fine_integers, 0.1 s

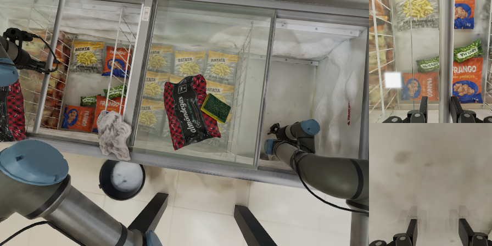R 559 -337 20, -18 23 -96, -91 -41 7, 54. L 676 765 482, -1 -1 -100, 0 -100 1, 31. Camera 462 83 1343, 9 7 -99, 14 -99 -6
55921,-33659,2034,-25277,16437,4281,5394,67615,76497,48249,31356,-19,-125,3057

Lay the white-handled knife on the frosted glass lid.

56122,-33657,1818,-25116,16397,4174,5362,67669,77697,48350,31378,-13,-115,2971
